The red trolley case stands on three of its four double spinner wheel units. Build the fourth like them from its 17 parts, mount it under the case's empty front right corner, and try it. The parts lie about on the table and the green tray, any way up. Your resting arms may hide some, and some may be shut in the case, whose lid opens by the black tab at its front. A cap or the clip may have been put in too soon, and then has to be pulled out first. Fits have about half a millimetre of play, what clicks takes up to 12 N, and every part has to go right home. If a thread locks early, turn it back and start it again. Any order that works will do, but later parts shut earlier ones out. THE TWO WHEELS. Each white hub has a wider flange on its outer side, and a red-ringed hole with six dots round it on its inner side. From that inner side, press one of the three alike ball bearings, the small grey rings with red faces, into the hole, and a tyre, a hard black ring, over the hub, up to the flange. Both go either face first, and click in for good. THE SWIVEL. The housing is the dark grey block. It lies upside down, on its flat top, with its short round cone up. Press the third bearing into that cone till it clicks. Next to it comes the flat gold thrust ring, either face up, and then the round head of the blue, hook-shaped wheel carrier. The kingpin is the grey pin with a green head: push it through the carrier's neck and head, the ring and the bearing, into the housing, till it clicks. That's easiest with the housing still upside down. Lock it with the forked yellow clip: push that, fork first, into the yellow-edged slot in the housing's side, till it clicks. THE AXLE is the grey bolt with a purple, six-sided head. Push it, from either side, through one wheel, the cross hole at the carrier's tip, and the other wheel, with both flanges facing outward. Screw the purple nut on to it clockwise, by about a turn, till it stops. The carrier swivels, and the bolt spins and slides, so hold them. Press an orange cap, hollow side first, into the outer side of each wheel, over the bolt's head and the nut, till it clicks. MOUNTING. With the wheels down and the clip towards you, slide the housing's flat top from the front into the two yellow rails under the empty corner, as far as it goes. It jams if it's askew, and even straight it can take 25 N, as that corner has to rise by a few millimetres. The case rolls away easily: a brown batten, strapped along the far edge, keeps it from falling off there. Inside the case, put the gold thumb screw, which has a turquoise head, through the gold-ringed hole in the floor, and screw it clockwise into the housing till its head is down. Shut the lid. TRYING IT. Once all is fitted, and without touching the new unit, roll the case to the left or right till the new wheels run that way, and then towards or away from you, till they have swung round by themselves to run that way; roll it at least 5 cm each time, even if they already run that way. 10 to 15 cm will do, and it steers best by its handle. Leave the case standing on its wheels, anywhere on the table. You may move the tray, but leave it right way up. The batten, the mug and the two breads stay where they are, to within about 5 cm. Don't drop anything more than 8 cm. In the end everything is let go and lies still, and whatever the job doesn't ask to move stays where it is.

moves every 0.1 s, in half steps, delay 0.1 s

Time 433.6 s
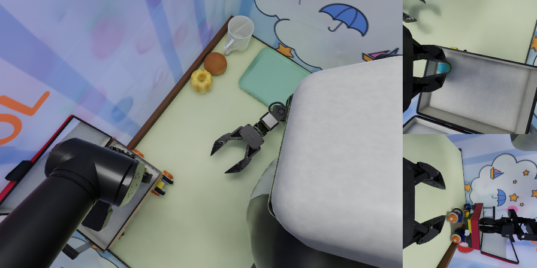C577 R510694268423517438437500578069e631641293 L452682262500600500413500550027e450554210

L504502499500566500500
L502502496500570500490
L500502497498598501490
L499502496500612500490e516470511
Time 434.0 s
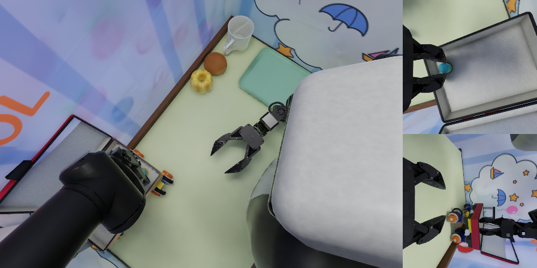C577 R510694268423517438437500578069e631641293 L453682262501600500451500587027e451551209

L495502494498612501495
L493502498500612503495
L492502503501564502505
L500500500500500500505
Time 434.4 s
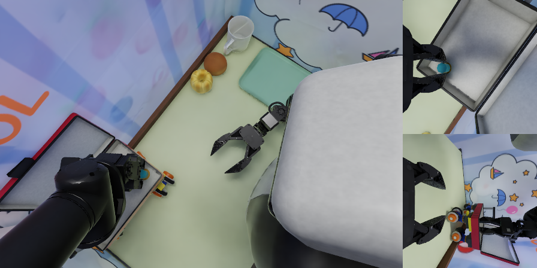C577 R510694268423517438437500578069e631641293 L453682261500600500520500598028e453547211

L500500500500500500500
L506500495500518500500
L499500498500510500500
L494482499
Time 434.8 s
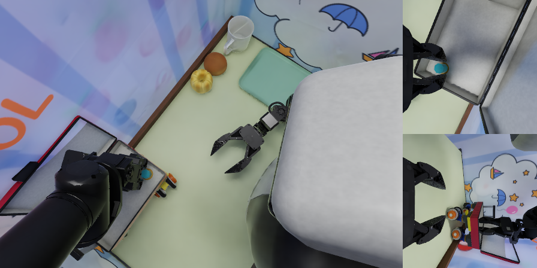C577 R510694268423517438437500578069e631641293 L453683261501600500520499598031e453547210

L494466502
L492458503
L494458502500500503500
L497474500500458503500e515476496
